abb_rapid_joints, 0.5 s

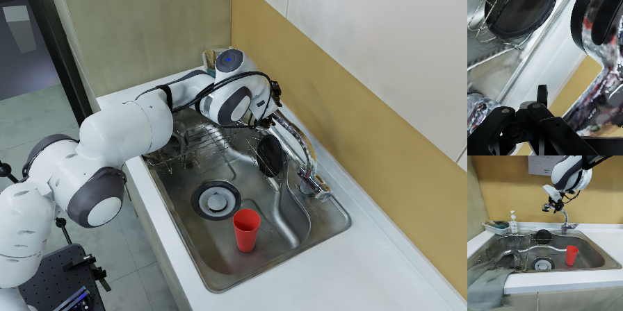R joints 12 36 4 -73 -6 143 74, 837 221 224, 54 12 -83, 68 53 51, 58. Camera 273 -499 1059, 33 57 -75, 87 -49 1
MoveAbsJ [12.1,36.0,3.7,-73.0,-5.7,143.0,73.7], vmax, fine, tool0;
g_MoveTo 58.1;

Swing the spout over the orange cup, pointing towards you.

MoveAbsJ [4.8,20.0,8.3,-93.4,-6.0,138.1,48.2], vmax, fine, tool0;
g_MoveTo 57.9;
